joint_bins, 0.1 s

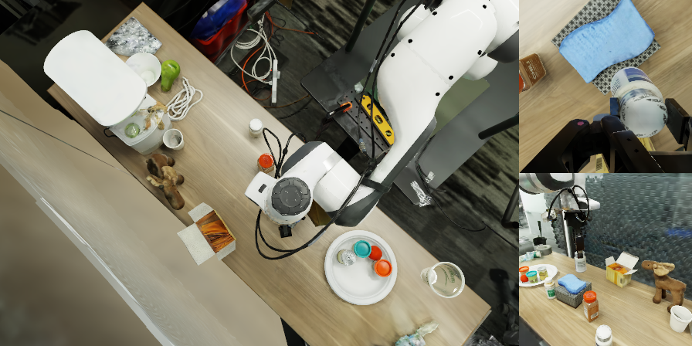R joints 18 11 -13 -115 1 125 34, 583 64 190, -1 -1 -100, 48 88 -1, 39. Camera 677 96 1165, -12 -15 -98, -78 62 0

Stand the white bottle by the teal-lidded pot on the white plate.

130 128 130 129 127 127 133 0
